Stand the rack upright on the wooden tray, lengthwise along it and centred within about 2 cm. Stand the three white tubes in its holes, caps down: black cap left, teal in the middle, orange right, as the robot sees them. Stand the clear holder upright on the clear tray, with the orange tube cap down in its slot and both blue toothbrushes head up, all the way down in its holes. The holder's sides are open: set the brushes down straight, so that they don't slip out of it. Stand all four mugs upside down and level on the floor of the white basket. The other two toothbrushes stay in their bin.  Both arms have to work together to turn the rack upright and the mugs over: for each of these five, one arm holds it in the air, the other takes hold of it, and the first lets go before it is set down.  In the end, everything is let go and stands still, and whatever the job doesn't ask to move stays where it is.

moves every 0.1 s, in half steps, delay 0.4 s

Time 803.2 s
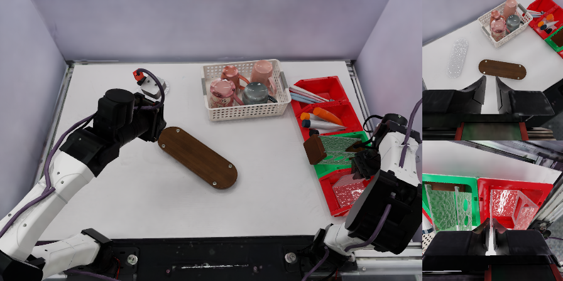C559 R608716353525596509522503403004 L468673370542550576588499452026

R476426485
R477432487
R474434492497490500497
R470444493495482496497
R462450504494468492497
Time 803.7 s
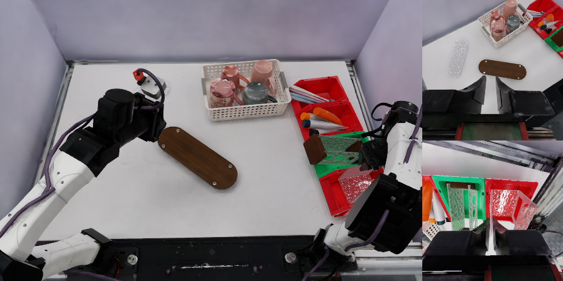C559 R609704354525596509521504402004 L468673370542550576588499452026

R463458511495458486497
R464472512492450483497
R465478514491446482497
R469476519493444478497
R469474522495444476497
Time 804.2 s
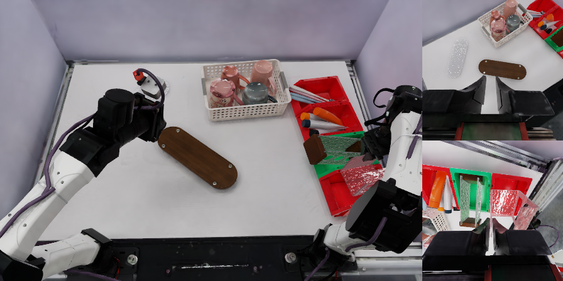C559 R604692357528595513532504405004 L468673370542550576588499452026

R470472523493444475497
R468472524496444475497
R470470526495444474497
R467470523495444474497
R467468526496444472497
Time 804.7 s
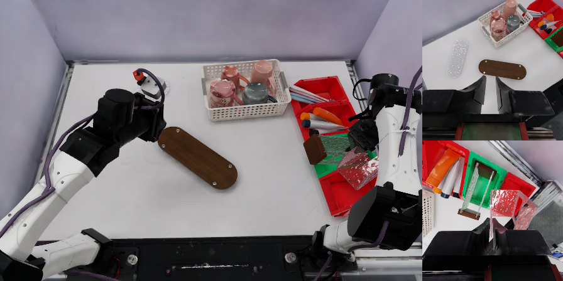C559 R597688360532593520560496420004 L468673370542550576588499452026

R465466524498444471497
R465466524498444471497
R464464525501444472497
R462462526502446470497
R460460526502446470497
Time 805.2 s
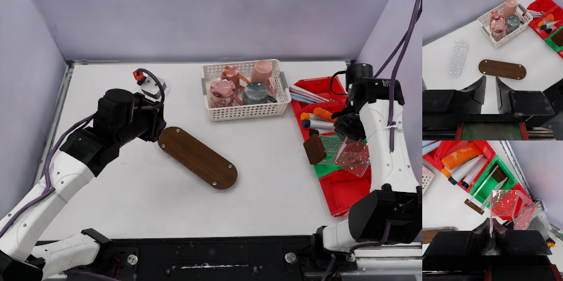C559 R589684365536589530582486444004 L468673370542550576588499452026

R456458529504446469497
R454456528507446470497
R454456525507446470497
R451454525508448468497
R450450526511448469497
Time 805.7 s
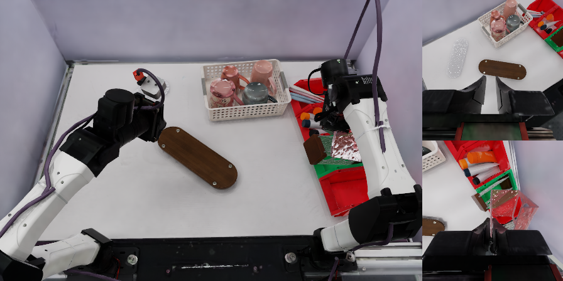C559 R580678368535584541593473474004 L468673370542550576588499452026

R447448526513448467497
R442456527513448467497
R439464529514450469497
R433482531516450468497
R429498532517450469497
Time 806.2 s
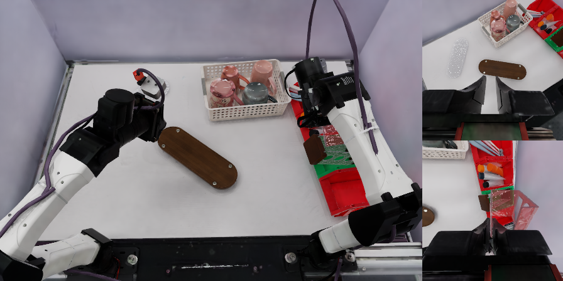C559 R570673369532578553591459505004 L468673370542550576588499452026

R424516529518450468497 L504502499497504502500
R421526523518452468497 L510502500496508505500
R419524517521452471497 L524506502490520510500
R417516513525452473497 L536508500487530515500
R418514505529452475497 L549512498481542517500
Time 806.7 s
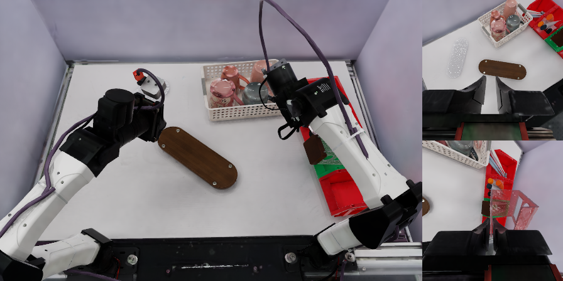C559 R558672372525572565577445531004 L468673370542550576588499452026

R419512499530452477497 L555520490476550521500
R420510491531454478497 L558524483473554521500
R419508487531454478497 L560528476472558519500
R421510480533456480497 L559530472471560515500
R424512473533456480497 L558530468470560513500
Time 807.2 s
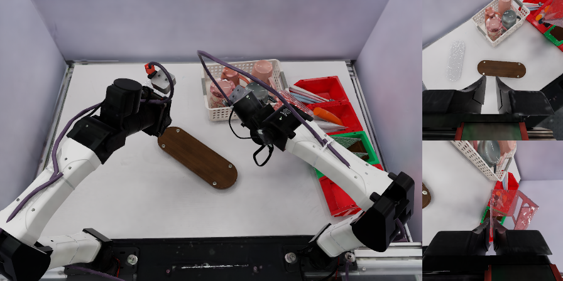C559 R543683371515566574552431551004 L473673373547558566581501441026

R449498483529470488497 L543522467476546508500
R453494478530470490497 L542522463476548505500
R452494471531468488497 L542522460475550504500
R464494472527474492497 L536514468478542501500
R459502463527470489497 L543520467476546501500
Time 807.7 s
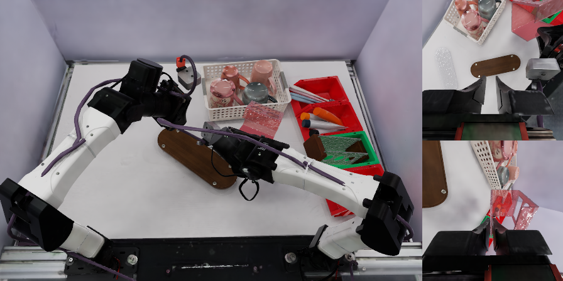C559 R530691366502558581525421556004 L482676374557569545563499422026

R461500462528472491497 L542524460472548499500
R470498465526476495497 L536514462476540498500
R471498462525476493497 L538516461475540494500
R477492467526480498497 L531516456475538494500
R480492465526480498497 L534510459477538493500
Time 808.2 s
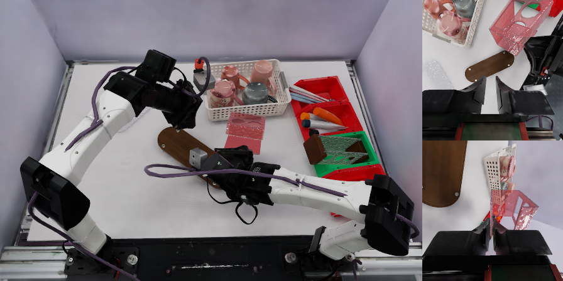C559 R522696360490550586504414551004 L489679373563575522542491410026

R484492469522482499497 L529510462478532494500
R489486476521486501497 L524510459477530493500
R494484479518490504497 L521508459477526493500
R497484480518490504497 L521504461478524491500
R497486480515492503497 L520504464480522493500
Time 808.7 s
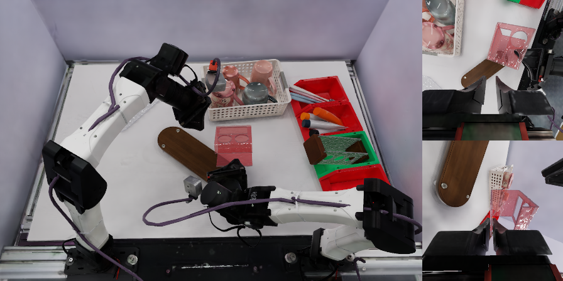C559 R517700353480545587489411543004 L494682372566575506527484405026

R499488483515492503497 L520504464481522492500
R499486486514494505497 L516502465481520492500
R500488487512496506497 L516502465481520492500
R500486487512496506497 L518502464481520492500
R501484492510498507497 L514500466482516493500
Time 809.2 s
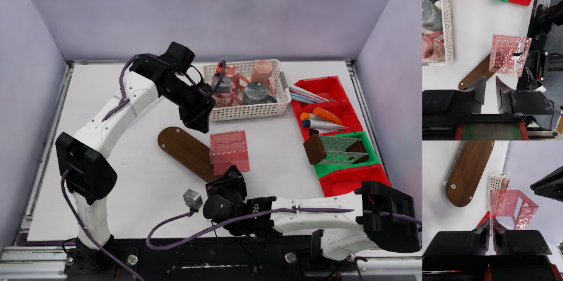C559 R516701349474541587482409537004 L498683371568573494516477404026

R504486495509500505497 L509500465484512495500
R505484496508500507497 L506498468484510495500
R505484496508502507497 L504496469486508495500
R505484496508502507497 L505496471486508495500
R503486498506502508497 L505498474486506495500
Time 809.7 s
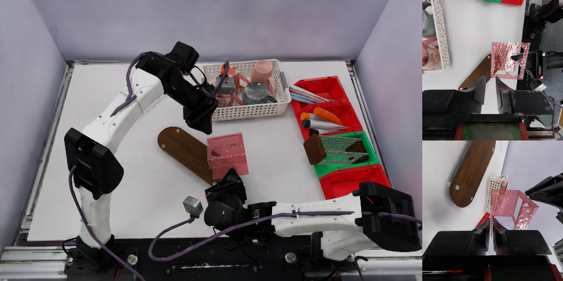C559 R515702347471539587479408534004 L500684370569571486508473404026

R503490498505500506497 L505498476488506497500
R503496500 L502498483492504499500
L503500490
L501500494
hold
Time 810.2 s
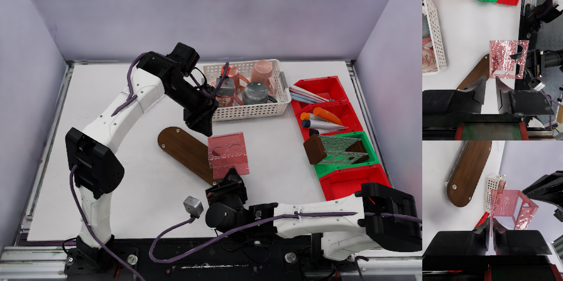C559 R515700347471536589482407532004 L500684367570570483506470405026

hold
hold
hold
hold
hold
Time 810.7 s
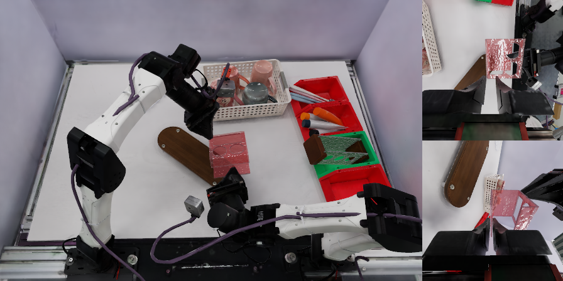C559 R515699347470534589483406530004 L501684365570569479504467406026

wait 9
L501502502
L506504501
L514512499
L523520497501500502500
L532530496
L532532496
L528528501
L518520504
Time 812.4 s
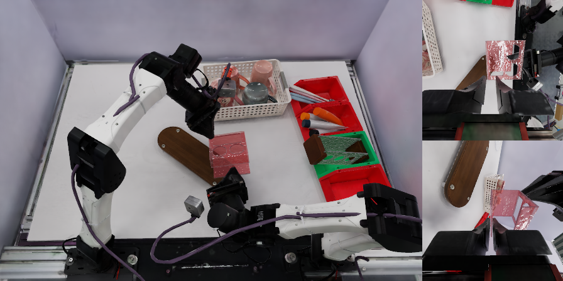C559 R515700347470534589483406530004 L503684365570568479503468405026

L514518505
L512518503
L513520500
L514520499
L510516500
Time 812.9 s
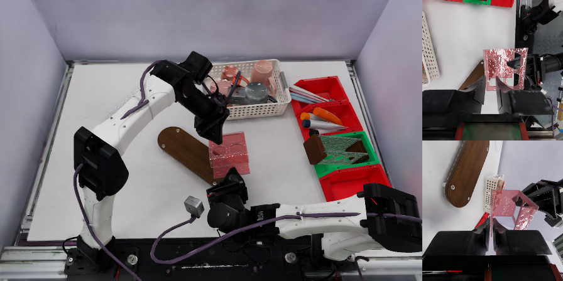C559 R515700347470534589483406531004 L508688364570568479502468405026

L507514502
L507514502
L504512502
L503512500
L501508502
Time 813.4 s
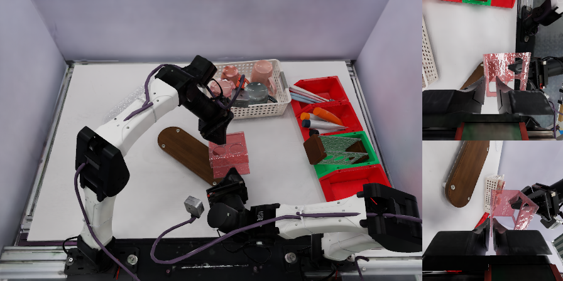C559 R515700347470535589483406531004 L510691364570568479502468405026

L500508503
L498506501
L497506502
L498506501
L498506501
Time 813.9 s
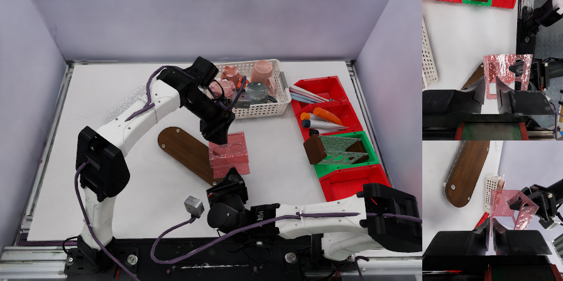C559 R515700347470535589483406531004 L511691364570568479503468405026

L498506501
hold
hold
L500502500500502500474
L500502500500502500474
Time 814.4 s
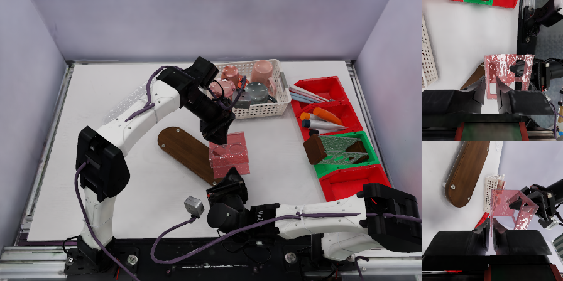C559 R515700347470535589483406531004 L511692364570569480504468405026

L500502500500502500483
L501498492497502500492
L501498492497502500491
L501498492497502500491
L501498492
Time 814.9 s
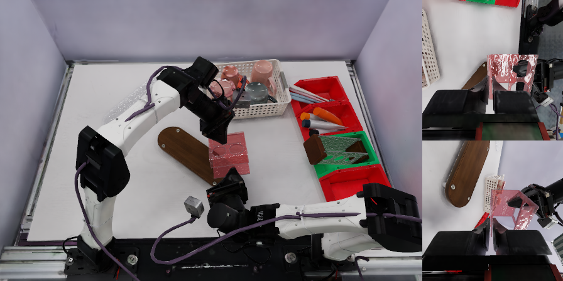C559 R515700347470535589483406530004 L510692365569570482505470405009

L501498492
L501498492
L501498492
L501498492
L501498492
L502498493
L502498496
L502498496
L501498494
L501498494
L502498496
L502498496
L502498496
L502498496
L502498496
L502498496
L502498496
L502498496
L502498496
L502498496
L502498496
L502498496
L502498496
L502498496
R500500500500500500538 L502498496
R500500500500500500538 L502498496
R500500500500500500533
L493502530509494498491
L490502543513490500491
L490504543513490500491
L492504536513492500491
L495504526511496501491
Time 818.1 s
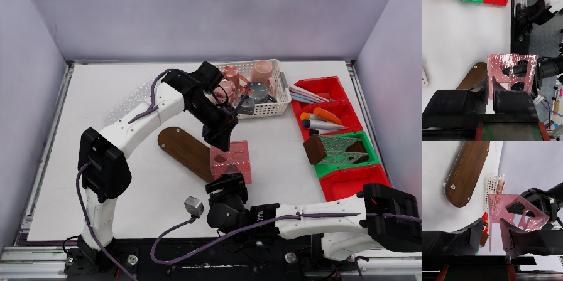C559 R515700347470535589483406530041 L512692358568568473500463407009

L497506515507498502491
L498504507
R499500498 L496504505
R500500497 L495504504501498502491
R503498490 L489504511501496502491
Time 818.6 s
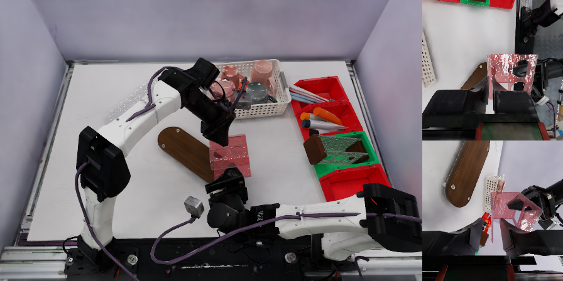C559 R515700347470535589482406530041 L511692363570568479503468405009

R505496484 L481506522502492503491
R508490468499502498500 L462510539504486502491
R511484456 L446514554505482504491
R512478463 L451512545505484504491
R514470469500506507500 L447504546508482504491
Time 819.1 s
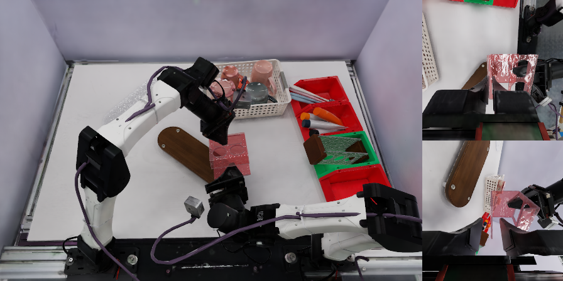C559 R515700346470535589482407531041 L510692365570569481505470405009

R518466474502508509500 L447502543511484501491
R515464471502508509500 L437502549512480503491
R512468476502506509500 L448490540511484501491
R513472487500510510500 L445480543516484501491
R515476493499512511500 L444474538517484499491
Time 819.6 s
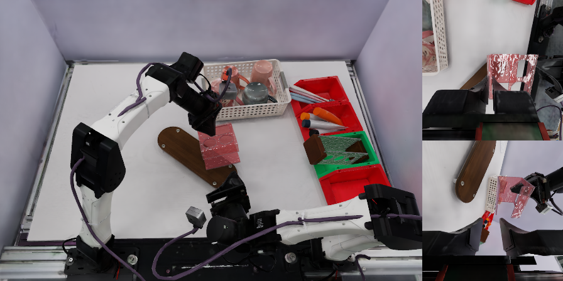C559 R517700340470538588479408532041 L501697375569572491517471406009

R512474496498512514500 L433478541518482501491
R508474497498510514500 L440476536516484501491
R508480504497514515500 L438478540517482502491
R507482512495518519500 L438480540517482502491
R506484518491520522500 L429482542518480504491
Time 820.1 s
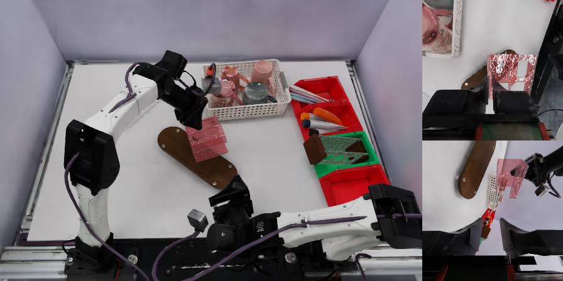C559 R519699337472539588482408535041 L489701384567575502530475408009

R505488516492518519500 L440478536515484503491
R505496519489518519500 L439476542516484505491
R503502520487520520500 L441474545516484505491
R502504526483522523500 L435476553516482505491
R500502520485518519500 L445476547515484503491
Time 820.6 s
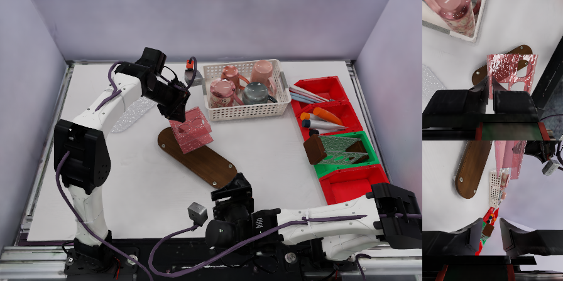C559 R520698338476539589491408538041 L478703392563576513542480412009

R498502517484518522500 L444476555516484505491
R498504517484518522500 L448480560516484505491
R499506521483522523500 L441486571515482506491
R499504518486518521500 L448492560511484504491
R501504517486518521500 L444500561509484505491
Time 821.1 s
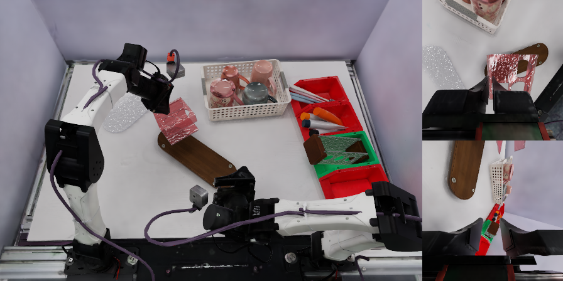C559 R522699343483543589506410544041 L465703400558578524554485417009

R501504517487518523500 L444498558509484505491
R501504522484522525500 L437494566510482507491
R499502518487520523500 L445492557509484505491
R499502518487520523500 L440494556509482505491
R499504516487520523500 L436496552509482505491
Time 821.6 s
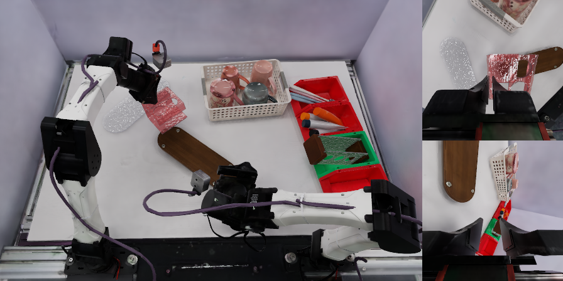C559 R523701347489548587521415549041 L454703411552578535563492423009

R500504520485522524500 L428496558509480505491
R499502516487520523500 L438494550509484505491
R502500519488520524500 L435498550508482507491
R502502519487522525500 L433500544508482507491
R504502522488526527500 L428502548508480507491
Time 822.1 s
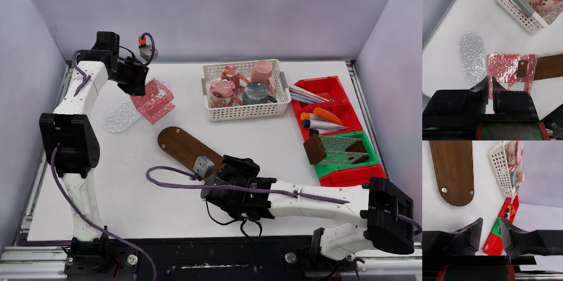C559 R524702351496552585537422550041 L442704420545578543571497430009

R508502530486532531500 L417510543503478508491
R509504531484536535500 L412516543500476507491
R504502522486528528500 L438512530501482504491
R504502522486530531500 L457518510495486504491
R505504524487532533500 L473522498491490502491
